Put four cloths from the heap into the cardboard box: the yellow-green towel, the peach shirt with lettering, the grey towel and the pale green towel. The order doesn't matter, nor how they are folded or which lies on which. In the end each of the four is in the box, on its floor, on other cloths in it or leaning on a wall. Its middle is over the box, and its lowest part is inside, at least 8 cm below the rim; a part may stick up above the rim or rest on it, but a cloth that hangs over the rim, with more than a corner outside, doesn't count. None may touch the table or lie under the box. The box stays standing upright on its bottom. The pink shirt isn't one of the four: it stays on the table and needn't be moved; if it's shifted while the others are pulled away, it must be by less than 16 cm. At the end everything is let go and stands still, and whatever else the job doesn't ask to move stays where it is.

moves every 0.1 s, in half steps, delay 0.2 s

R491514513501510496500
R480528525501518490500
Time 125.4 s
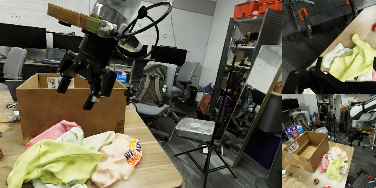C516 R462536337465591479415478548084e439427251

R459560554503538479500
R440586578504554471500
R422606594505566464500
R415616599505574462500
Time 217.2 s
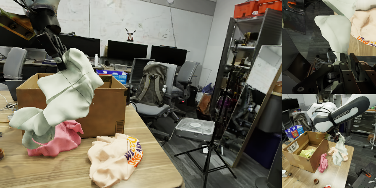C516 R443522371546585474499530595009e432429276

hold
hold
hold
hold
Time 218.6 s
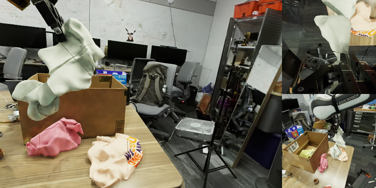C516 R442495376547588489491517598009e434427268

R483400596528482502490
R483432625528482502490
R480458650528480502490
R481484667528482502490
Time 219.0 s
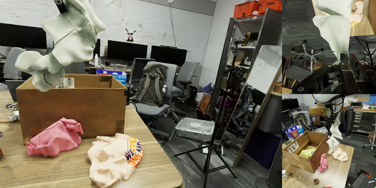C516 R440477386546589506482503598009e434427267

R486498676526484502490
R487504680526484502490
R489502682526484502490
R487500680526484502490
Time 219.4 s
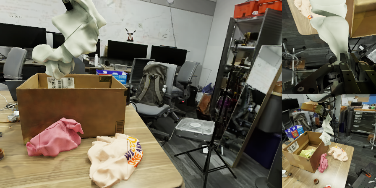C516 R437475407544587521474490596009e432429276

R489496679527484503490
R486496679527484503490
R484496678527484503490
R483510676529484504490
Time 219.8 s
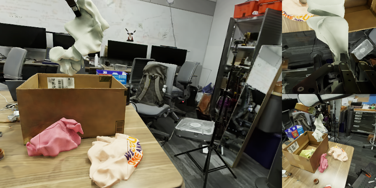C516 R435475431542584534467479592009e428435290

R480524676530482506490
R481552661526482507490
R483574647520484508490
R486598617507490507490
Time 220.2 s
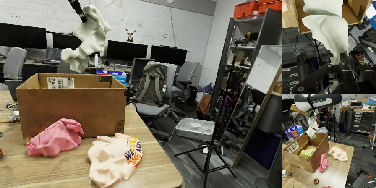C516 R433480455539579548459468585009e426444305

R487614594500494506490
R488624567496496504490
R488628549495496506490
R490630534495496506490
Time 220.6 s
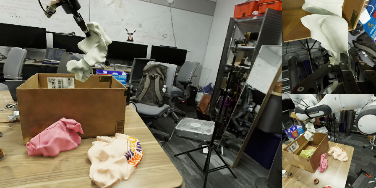C516 R432497465538580547457470585009e425453315

R494628524495496506490
R494630519495498506490
R495636514495498506490
R495638512495500506490
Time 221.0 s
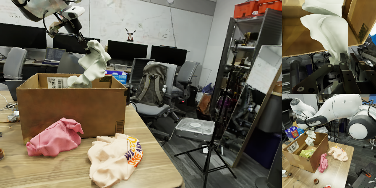C516 R432518468537583542456476587009e424461321

R496640510495500506490
R496638510496502507490
R496634510496502507490
R496616510498502509490
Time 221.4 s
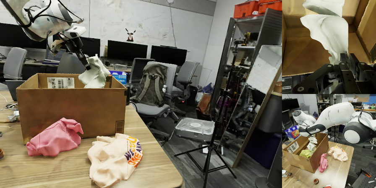C516 R432539468537585536455482588009e424468326

R495598514499502507490
R495582517500504506490
R494574519502504507490
R492576517500502506490
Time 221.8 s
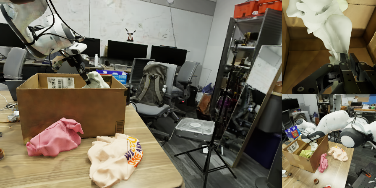C516 R432558467537587531455487588009e423476330

R494576516500502506490
R495566517500502506490
R495556517500502506490
R497532519503502506540
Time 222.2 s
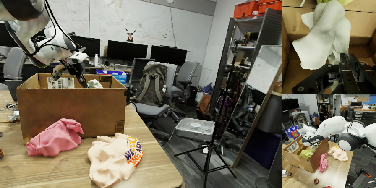C516 R432570467537588528455490589009e423483332

R496514516503502506540
R495502514503502506540
R495496512503502506540
R495498506503502506540
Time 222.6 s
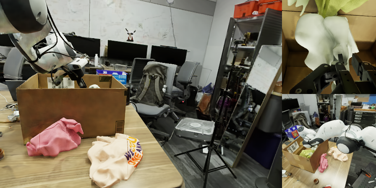C516 R432573468537588529456490589027e423487334

R496500504502502504540
R497500503502500504540
R499500504501500501531
R497500503501500501522
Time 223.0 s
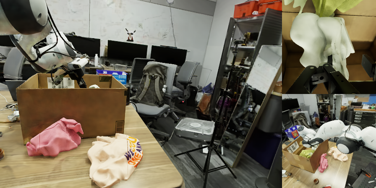C516 R432572468536589529457488589061e423487334

R497500503503500500514
R497500503501500499505
hold
hold
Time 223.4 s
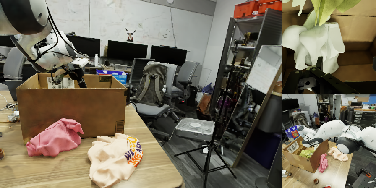C516 R431572469535589529457488589083e423487334

hold
hold
hold
hold
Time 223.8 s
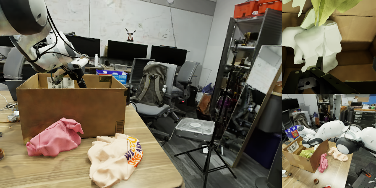C516 R431572469536589529457488589083e423487334

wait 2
R501478496
R504456493
R506408481
R509366470
R517334445
R527320419492500500500
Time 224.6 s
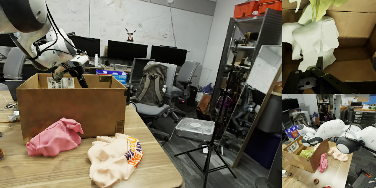C516 R432564471536588532457485589083e423483332

R543350388480478504500
R556386364469454504500
R576432336462434506500
R585462320458422508500
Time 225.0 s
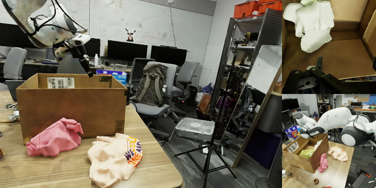C516 R437539466534588533450487586083e427467325

R586484313459414509500
R580494311461410510500
R573498313464408510500
R571500315464406510500
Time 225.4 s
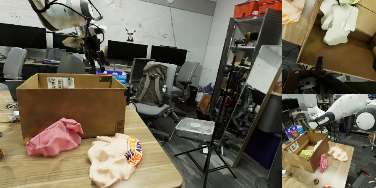C516 R454534446519595524422500563083e437450313

R565508324465406509500
R561514329464406507500
R555534342465412509500
R548552352466418507500
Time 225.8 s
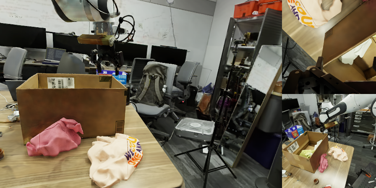C516 R470535425506599514403503523083e445442302

R542590368476442505500
R537620379485464505500
R524644400492480503500
R516656420496488502500
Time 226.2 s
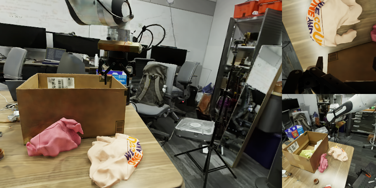C516 R481547407501600501400501492083e449440299

R509646440499492501500
R505630453500492500500
R501594466500494500500
R500566473500494500500
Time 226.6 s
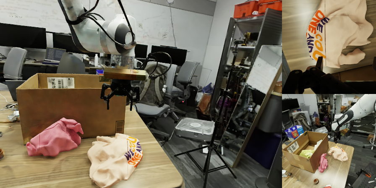C516 R485572398500600499401500490083e453443301

R495532482501494499500
R494510486501492499500
R490498488501492499500
R490494488500494500500
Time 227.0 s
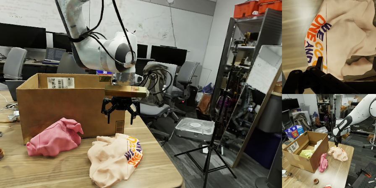C516 R486579396500600500401500490083e454445304

R490496488500494500500
R488496486500494500500
R490494488
R490494488
R492492490
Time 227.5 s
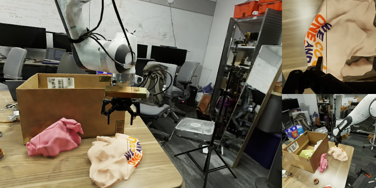C516 R486579396500600500401500488083e454445304

R497492494
R501496496
hold
R503502500
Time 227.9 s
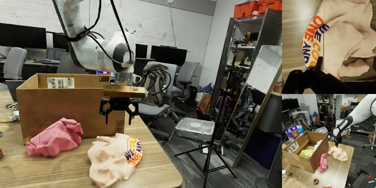C516 R484578395499600500401499487083e454444303

R503504503
R502502504
R502502504
R502502504
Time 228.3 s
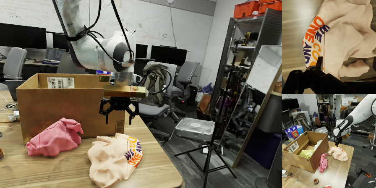C516 R485578394500600500401500487083e454444303

R502502504
R502502504
R502502504
R502502504
R502502504
R502502504
R502502504
R500502503
R500504503
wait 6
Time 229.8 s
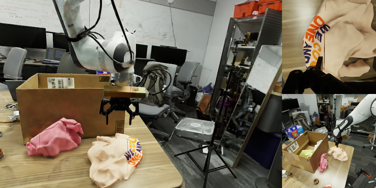C516 R485578395500600500401500487083e454445304

R501518496
R501538493500504500500
R502574489
R504604484500506500500
R504616484
R504616487
R505600491
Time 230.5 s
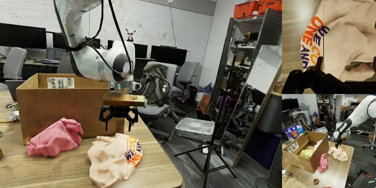C516 R484590394499600500401499489083e456449308

R507584495
R510562501
R510546504
R510526504500500497460
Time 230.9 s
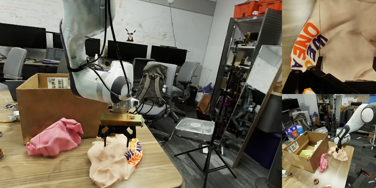C516 R484605392499600500401499490083e459456314

R510514504500500497460
R510510501500500497460
R508512494500500497460
R507510493499500499460
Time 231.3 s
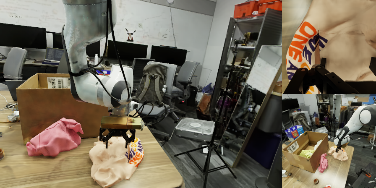C516 R484606394499600500401499489062e459458315

R507510490499500499460
R504514487499500499460
R499518483496500499462
R495520482497500500465
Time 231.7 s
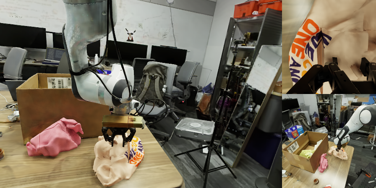C516 R486604395500600502401500490034e459458315

R494520483496500502465
R492520482496500502466
R492522482
R492522482
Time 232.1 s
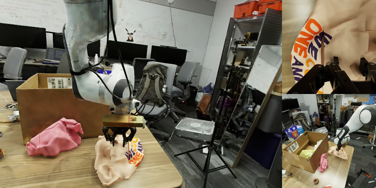C516 R486604395500600502401500489033e459458315

R492522482
R492504482
R492486482
R492466482
R492448479
R490440478
R489438474493500502471
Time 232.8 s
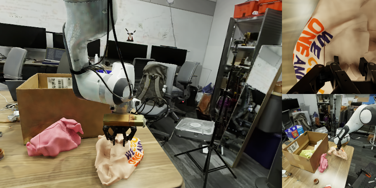C516 R486602396501600502401501490028e459457314

R489452474494500500472
R487464472494500500472
R487476472
R489482471493500502490
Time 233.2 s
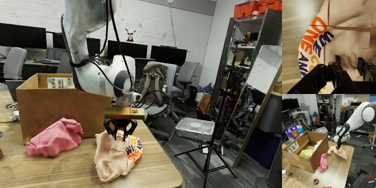C516 R487596396501600503401501489028e458454312

R490484472493500502490
R490484475493500502490
R492484479
R495486485
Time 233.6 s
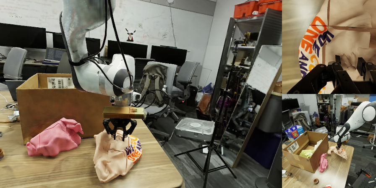C516 R486596394500600500401500489028e457452311

R498492490
R501498496
hold
R503504503
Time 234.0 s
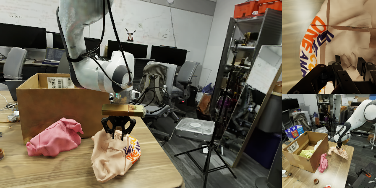C516 R485594393500600499401500489027e457451310

R502504504
R500504506
R500504506
R500504506
R500504506
R500504506
R500504506
R500504506
R500504506
R500504506
R502502504
hold
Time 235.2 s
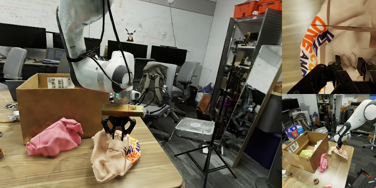C516 R485594393500600499401500489027e457451310

hold
hold
hold
hold
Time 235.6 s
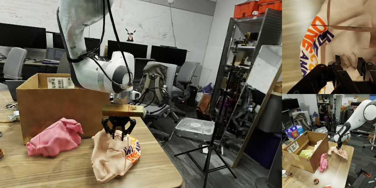C516 R485594393500600499401500490027e456451310

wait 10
R500474500
R500450500
R499416499
R497388494
R495354490
R492330488
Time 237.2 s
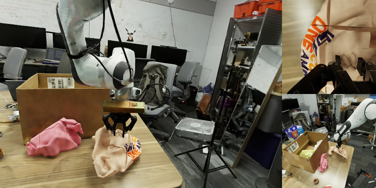C516 R486585394501600500400501490027e455447305

R490332488
R488340486
R488378486
R490412488
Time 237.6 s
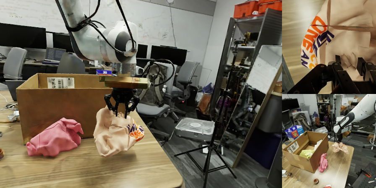C516 R486564395501600500400501490027e452440298

R491452489
R491478492
R493492493
R493496493
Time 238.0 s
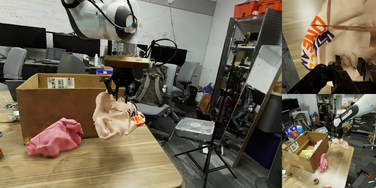C516 R486554394501600500400501490027e449436292

R494494495
R497494497
R499494499
R500494500
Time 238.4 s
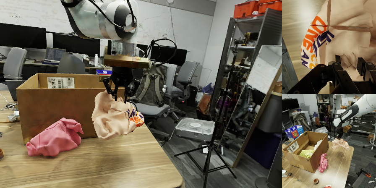C516 R485554393500600499401500489027e449436291

R501496499
hold
hold
hold
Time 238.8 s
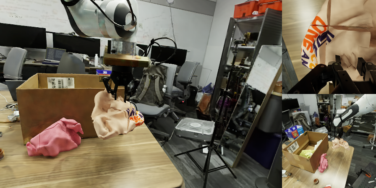C516 R485553393500600499401500489027e449436291

hold
R501478499
R501454499
R500406500
R501368501
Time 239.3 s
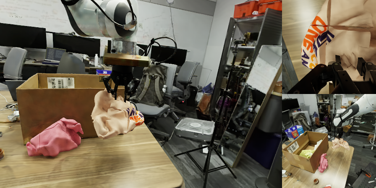C516 R485550393500600499401500489027e448435289

R499334501
R499318501
R489318512
R483322525
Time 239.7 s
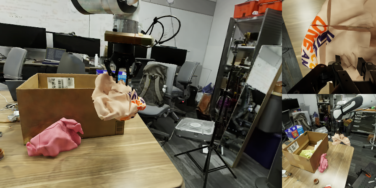C516 R485529393500600499401500489027e446433284

R456350560507514504490
R436374594512530505490
R412422626516546509490
R401460648517554511490
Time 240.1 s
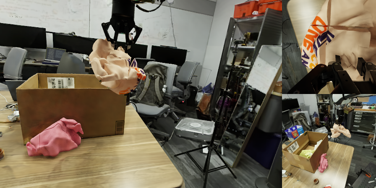C516 R480502397498600503400498493027e444431281

R396494662516556512490
R396512673519558512490
R398518680522558512490
R398516683523560510490
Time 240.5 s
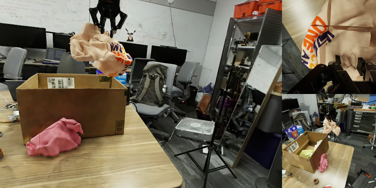C516 R460496418494599514402491519027e443435290

R397512682523560510490
R394510682523558510490
R397518682525560512490
R401530680526562510490
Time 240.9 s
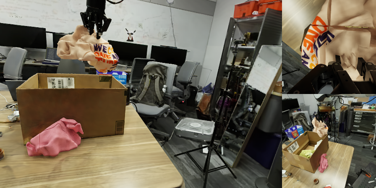C516 R442496439492596525412481543027e440442303

R414564668522560506490
R424592658519556503490
R445626629511540499490
R461648605504526496490
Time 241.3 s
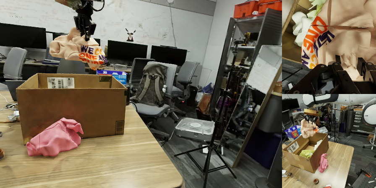C516 R429502457493594534426472561027e436451314

R484662574500516494490
R498666555498510493490
R505668542498508493490
R506668532498508493490
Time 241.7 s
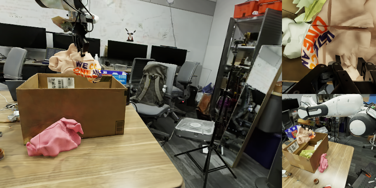C516 R423525466495595531431474567027e433464324

R504666528498506493490
R503668524498506493490
R501660523500506492490
R501652523501506493490
